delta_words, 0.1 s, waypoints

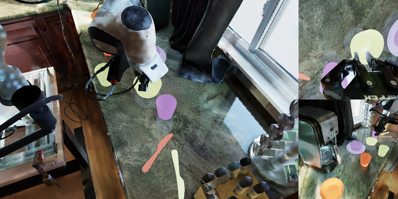R -18 580 514, 3 96 26, 11 -27 96, 26. Camera 679, -1 80 60, 100 1 0

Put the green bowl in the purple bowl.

R left 3 down 4 near 12 tipnear 1 cw 1 tipleft 1 close 1
